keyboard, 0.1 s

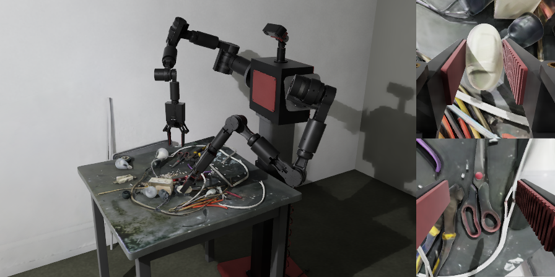R -163 745 1957, 0 100 -1, -96 0 30, 64. L -101 798 1574, -55 83 8, 13 0 99, 34. Camera 850, 0 34 94, 100 0 0

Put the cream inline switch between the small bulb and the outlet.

R> z2 L> r6 x6
